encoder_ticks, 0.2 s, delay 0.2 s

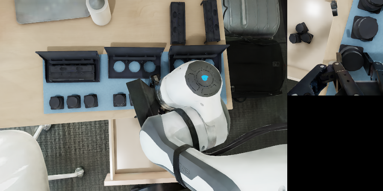R joints -7 36 16 -122 2 158 90, 548 128 40, -3 19 -98, 100 9 -1, 40. Camera 525 199 793, 6 -6 -100, -24 -97 4
1969,2463,2234,658,2074,3847,3076,40

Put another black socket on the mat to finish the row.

1985,2488,2218,677,2067,3864,3094,0
